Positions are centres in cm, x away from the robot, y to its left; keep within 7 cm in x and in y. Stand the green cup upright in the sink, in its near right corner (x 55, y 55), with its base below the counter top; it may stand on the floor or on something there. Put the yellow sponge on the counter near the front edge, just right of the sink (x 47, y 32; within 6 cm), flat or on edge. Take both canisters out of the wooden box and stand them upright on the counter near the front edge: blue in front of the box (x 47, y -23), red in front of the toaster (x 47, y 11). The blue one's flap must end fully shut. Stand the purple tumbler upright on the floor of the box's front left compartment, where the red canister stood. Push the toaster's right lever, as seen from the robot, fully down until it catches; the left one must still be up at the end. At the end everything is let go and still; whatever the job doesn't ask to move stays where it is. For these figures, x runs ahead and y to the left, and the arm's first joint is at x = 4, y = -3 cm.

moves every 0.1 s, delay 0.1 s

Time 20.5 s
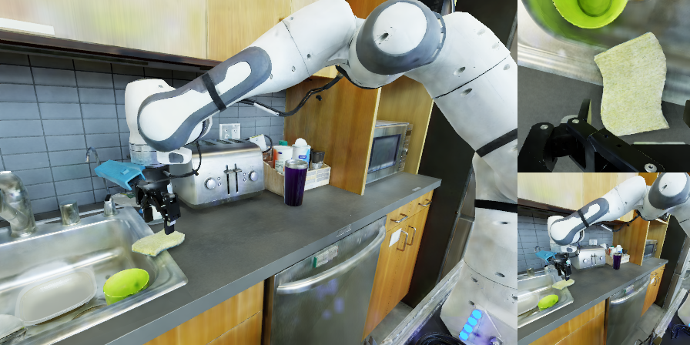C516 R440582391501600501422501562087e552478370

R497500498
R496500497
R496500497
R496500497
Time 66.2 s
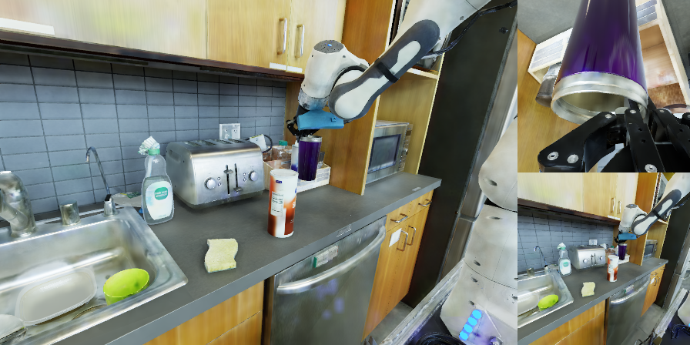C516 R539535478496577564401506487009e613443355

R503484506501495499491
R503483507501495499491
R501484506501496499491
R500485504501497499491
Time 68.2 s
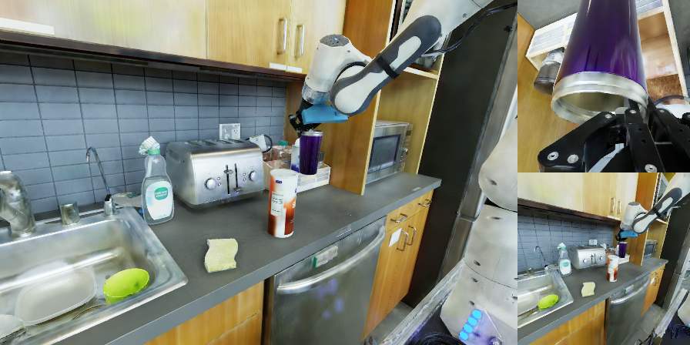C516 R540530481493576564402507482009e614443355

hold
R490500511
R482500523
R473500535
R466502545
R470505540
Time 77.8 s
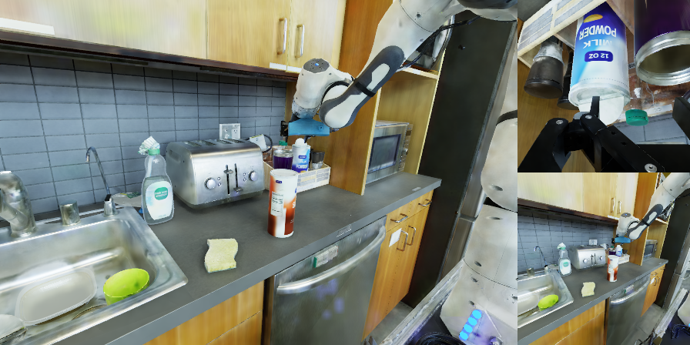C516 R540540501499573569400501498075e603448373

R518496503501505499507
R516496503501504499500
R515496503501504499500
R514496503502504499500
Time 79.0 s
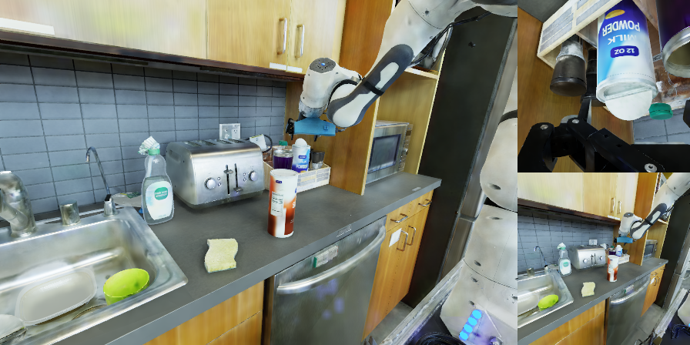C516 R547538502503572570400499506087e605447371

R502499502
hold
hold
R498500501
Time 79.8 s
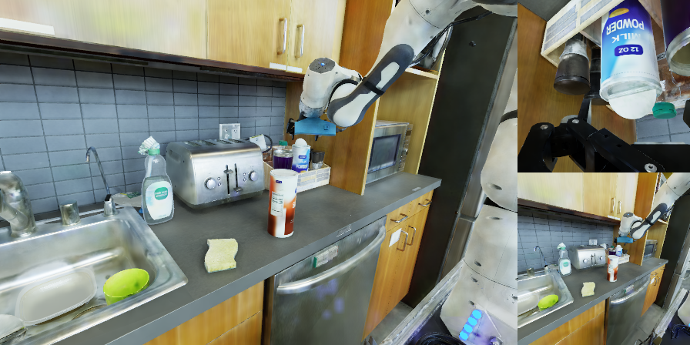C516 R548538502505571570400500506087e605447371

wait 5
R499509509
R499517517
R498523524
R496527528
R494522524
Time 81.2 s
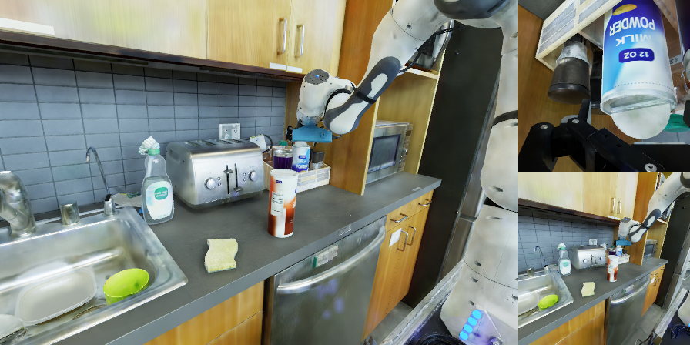C516 R549546510507571570400502508087e601450378

R496512514
R496511513
R496511513
R497512513
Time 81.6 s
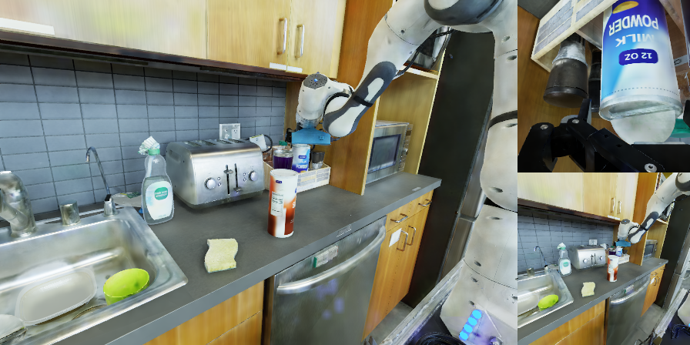C516 R549548513507571570400502508087e599452381

R497512513
R497511512
R497509509
R496507507
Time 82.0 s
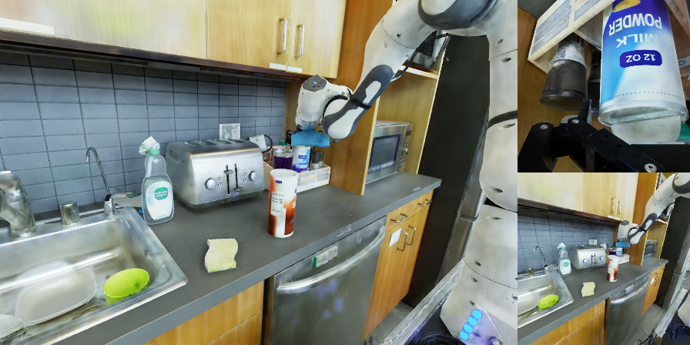C516 R549550515507571570400502508087e598453383

R497506506
R497505505
R497505505
R498505504
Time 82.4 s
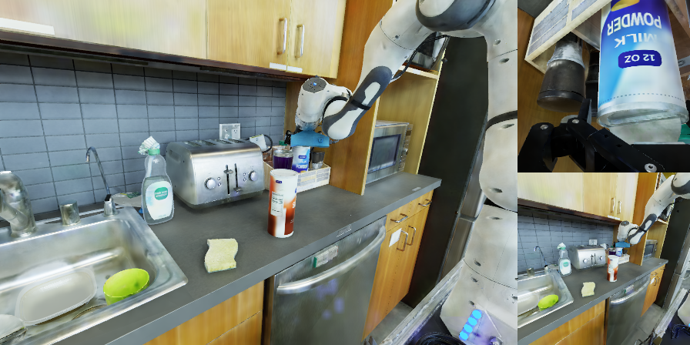C516 R548551515506571570400501507087e598453384

R498504503500499501460
R498502501500499500460
R498500500500500500460
R499499499500500500460
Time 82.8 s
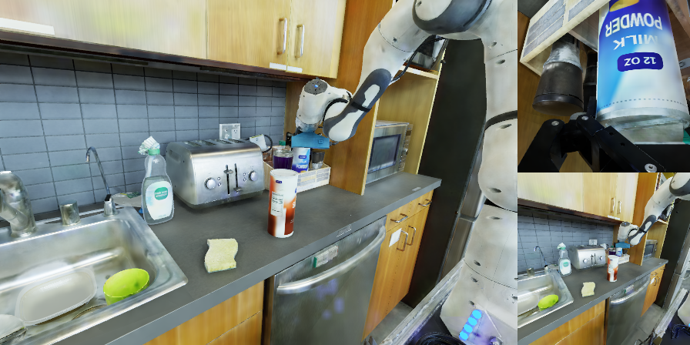C516 R548552517505571570400500506076e597454385

R499499499500500500460
R499499499500500500460
hold
hold
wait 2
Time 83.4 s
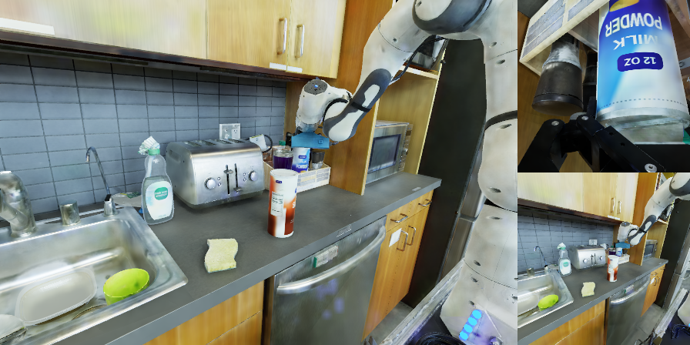C516 R548552517505571570400500506076e597454385

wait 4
R501482500
R501465500
R502446500
R503432498
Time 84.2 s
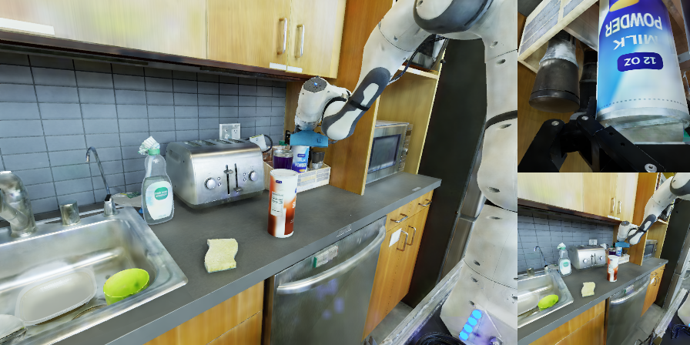C516 R547549517504571570400499507076e598453384

R506427495
R508427492
R518447480
R526466469498499498490
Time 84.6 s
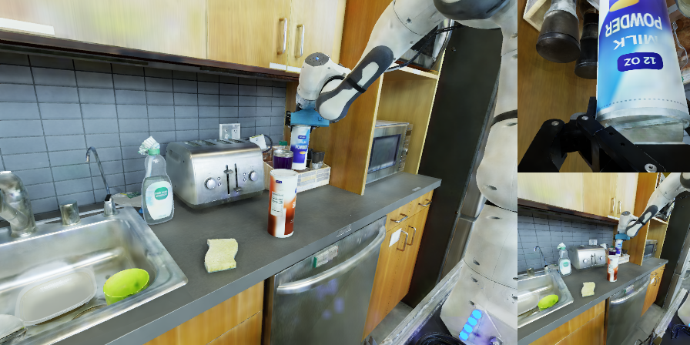C516 R547529518504570571400498508076e602450378

R533483461498500498490
R537495454497502498490
R539499451497503498490
R540500449498505498490
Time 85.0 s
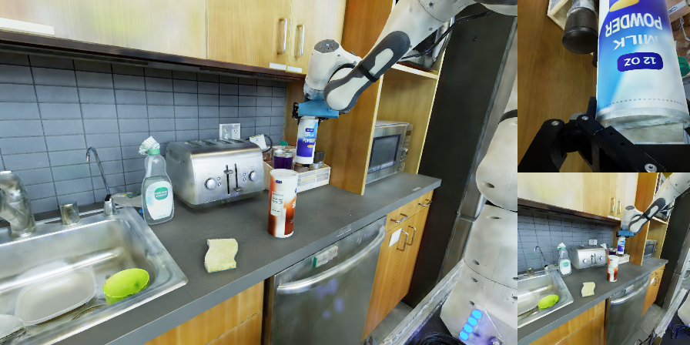C516 R553523510506571571400499509076e607446369

R532498459499504499490
R532500459500505499490
R533502458500506499490
R536505455500507500490
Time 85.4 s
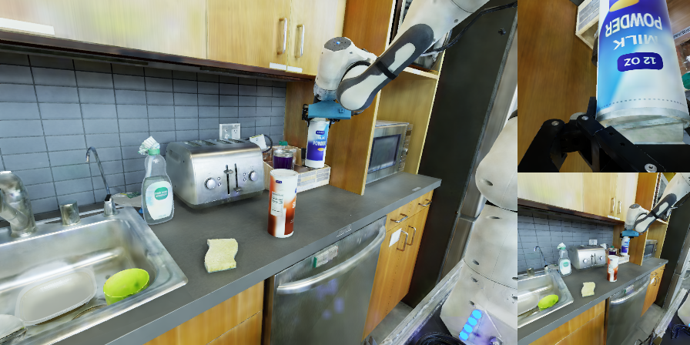C516 R562525500510571569401500514076e613444360

R529503463500505500490
R529506463501505500490
R530510462501505500490
R533515459500506499490
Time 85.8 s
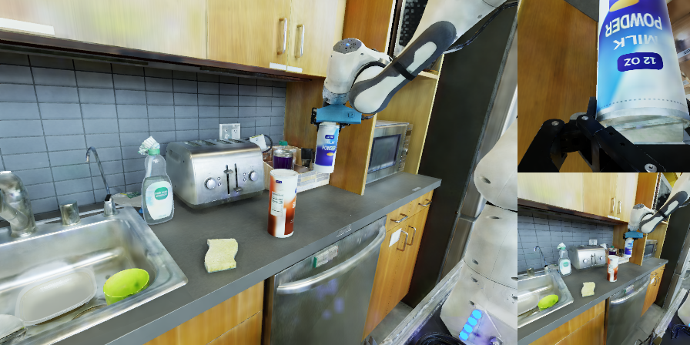C516 R569528491514571569402500520076e617443353

R527511465500505499490
R527512465500505500490
R527514465501505500490
R530518463501506500490
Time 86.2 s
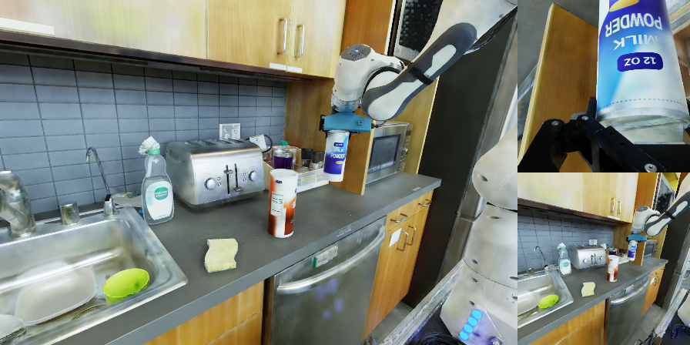C516 R576533483517572567403500525076e620443347

R525514469501505500490
R523518470501504500490
R520520473501504500490
R517518477501503500490
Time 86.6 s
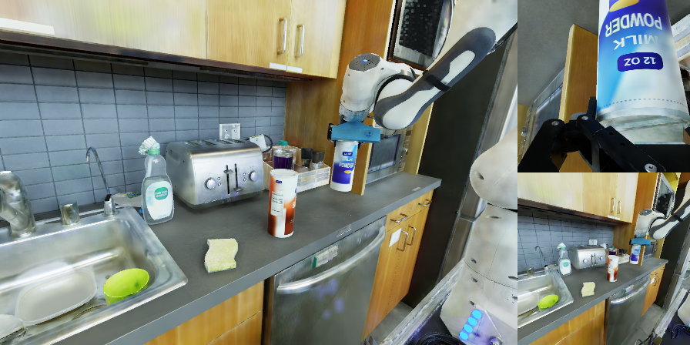C516 R583540475521572566405500530076e622444342

R512520483
R507518488
R504517491
R501513494
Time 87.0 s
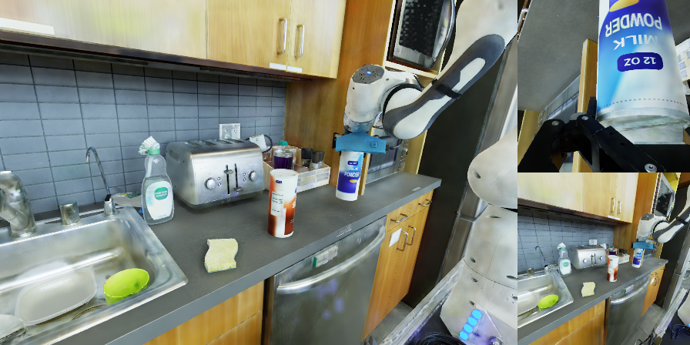C516 R587547471524571566405501532076e622444341

R499513496
R498512498
R498512499
R498512499
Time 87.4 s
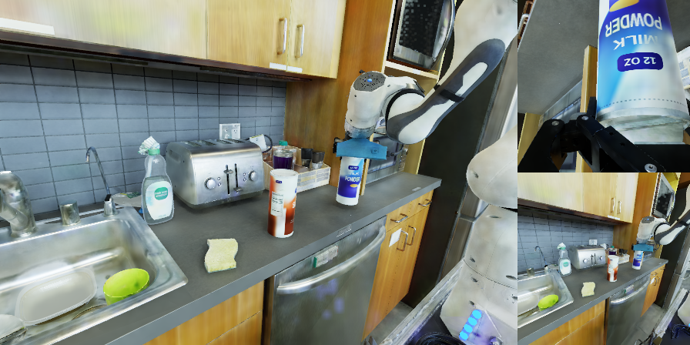C516 R587550470524571566405501532076e621443342

R498512499
R498511499
R498509499
R498506499
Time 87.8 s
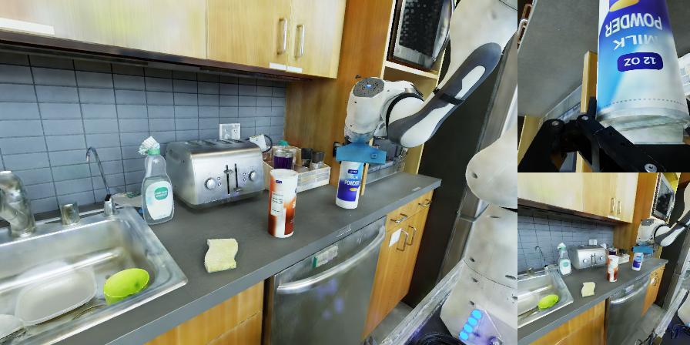C516 R587554470524571566405501533076e620443344

R498503499
R498502499
R498502499
R498502499500499501514
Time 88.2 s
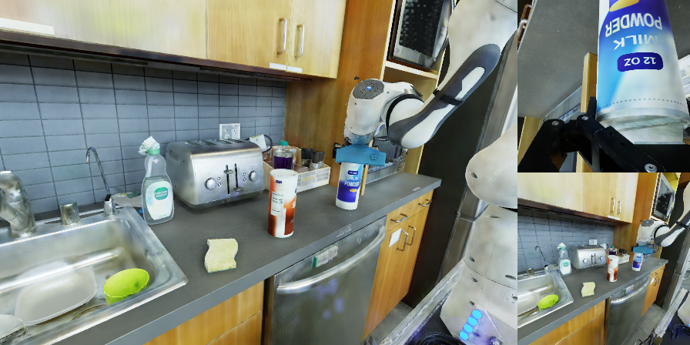C516 R587554470523571566405501532076e620443345

R498502499500499501511
R498502499500500501511
R499502498499500500506
R500502499
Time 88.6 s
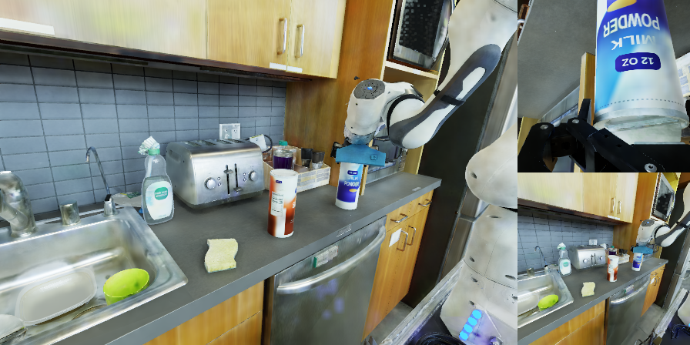C516 R586554470522571567405500532087e619443345

R501502499
R501502499
R501502499
R501502499
R501502499
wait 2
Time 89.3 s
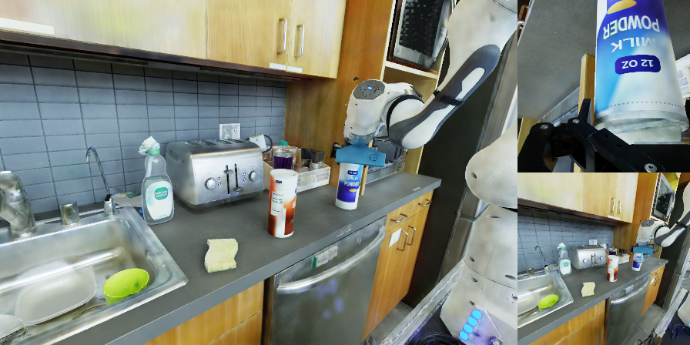C516 R586555470522571567405500532087e619443345

hold
hold
hold
R501482499497498500500
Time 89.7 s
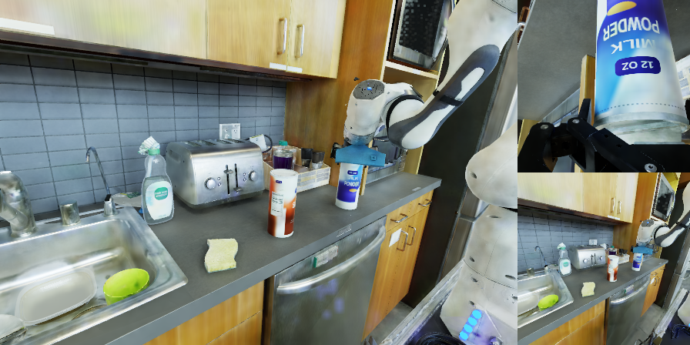C516 R586555469522571566405500532087e620443345

R501464499495496501500
R500449503491492502500
R500441505488489502500
R499453507485487503460
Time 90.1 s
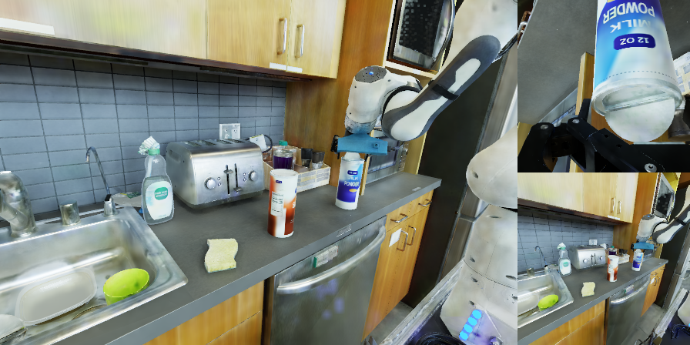C516 R586547470519577561404501528087e622444342

R496469509482485503460
R493484512480485503460
R491492516479484502460
R490495519478484502460
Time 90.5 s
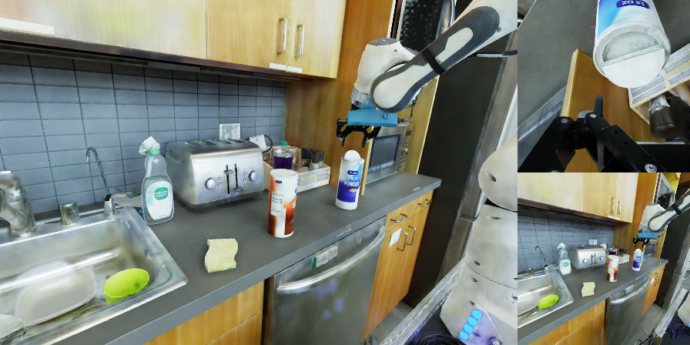C516 R585537472507588547401500514061e630445341

R490496522478484501460
R490501525479485501460
R490505526479486500462
R493517522485490499471
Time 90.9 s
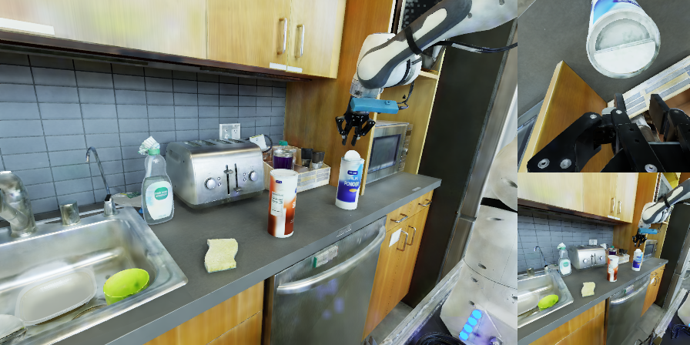C516 R583537476496596527400496498025e629444351

R496527517491494498479
R501524505495497497489
R504516495497499497500
R505504490
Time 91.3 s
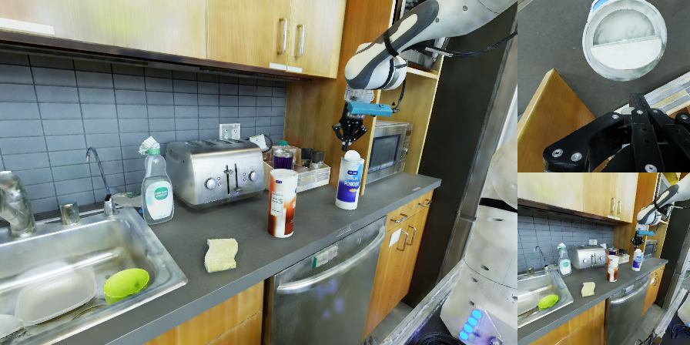C516 R582543479495599516400497491000e622444360

R506499485
R508496481
R509495477
R510493475
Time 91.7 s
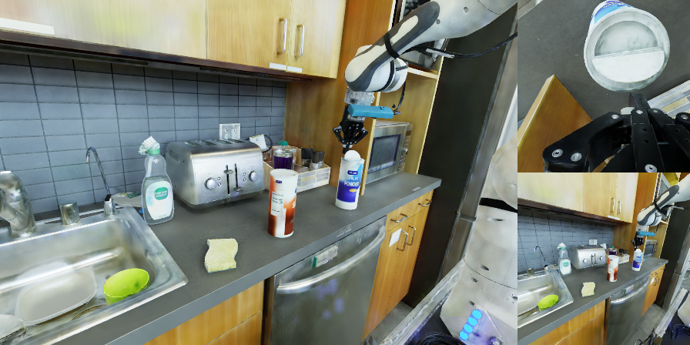C516 R582545476495599515401497490000e623444359

R510492474
R510492473
R511493473501503499500
R511497473501503499500
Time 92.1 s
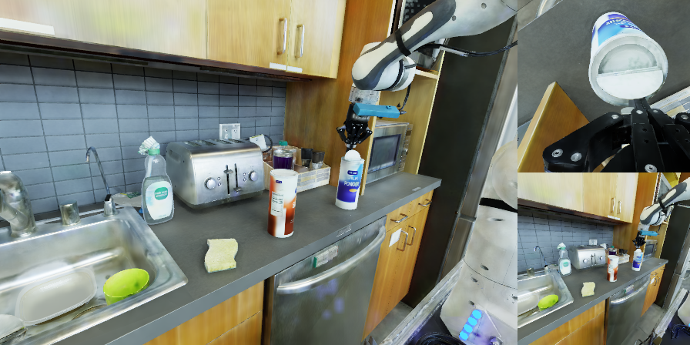C516 R583544471494599515401496488000e627444354

R511501474501503499500
R509501479500503499500
R508505484501504498500
R507507488501504498500
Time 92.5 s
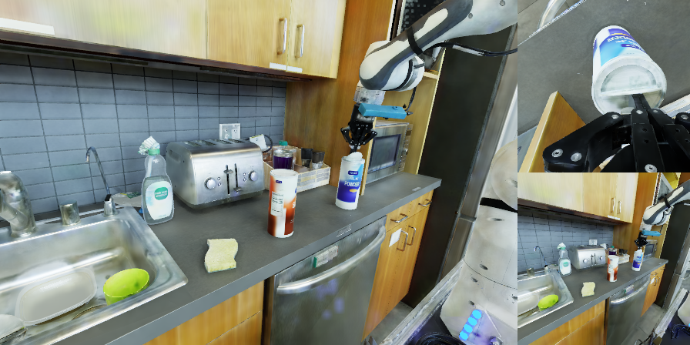C516 R585544466493599515401495488000e631445350

R506509490501504498500
R505507493501503498500
R505507495502503498500
R505507497502503498500
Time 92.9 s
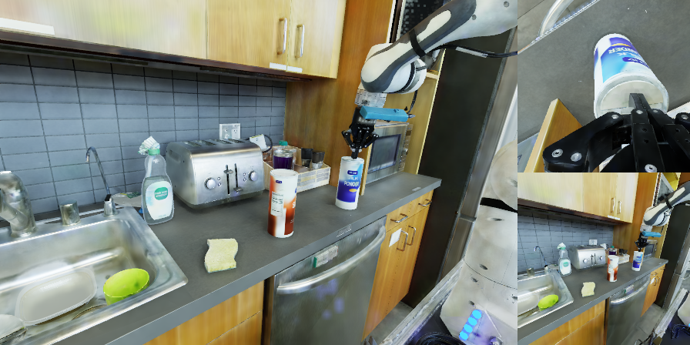C516 R585546464494599514401495488000e632445349

R504508499502503498500
R504510499502504498500
R504510499502504498500
R505510499502503498500
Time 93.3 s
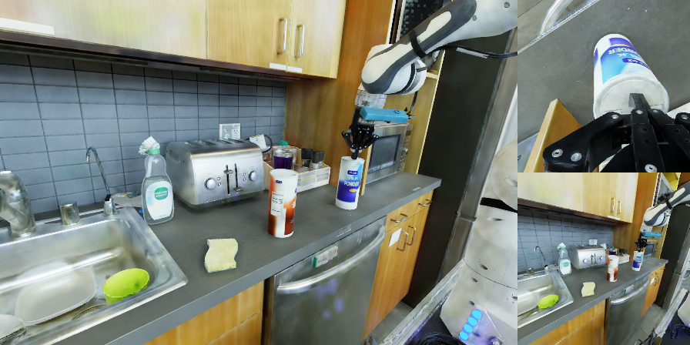C516 R585547464493599515401495488000e632445349

R505511498501503498500
R505511498501503498500
R505510498501503498500
R505510498501503498500
R505510498501503498500
R505510498501503498500
R505510498501503498500
R505510498501503498500
R505510498501503498500
R505510498501503498500
R505494499501503498500
R504477499501503498500
R506454495501503498500
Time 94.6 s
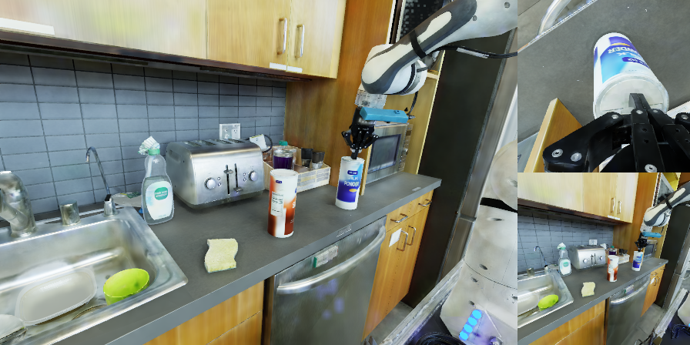C516 R585546464493599515401495488000e633445348

R508434490501503498500
R511427483501504498540
R513429477501504498540
R513452481501504498540
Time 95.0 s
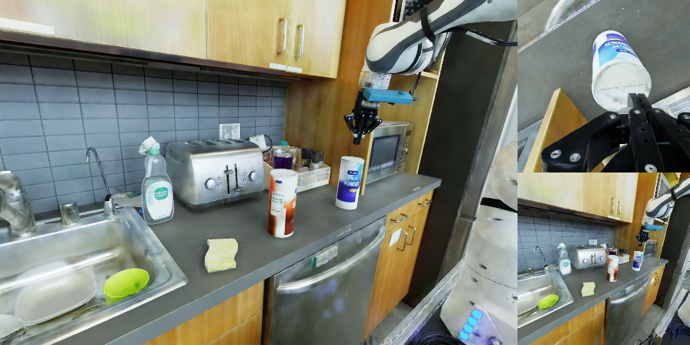C516 R585531461493599515401495487008e636446343

R511473488501505498540
R510490495501505497540
R509499498500505496540
R508501499500505496540
